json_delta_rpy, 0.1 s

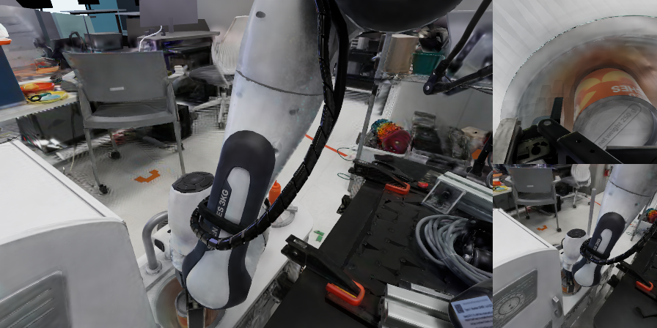R 558 173 -27, 5 7 -100, -77 63 0, 84. Camera 240 375 568, 54 -66 -52, -77 -63 0

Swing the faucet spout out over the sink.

{"arm": {"position": {"x": -4.6, "y": -1.3, "z": 15.6}}}
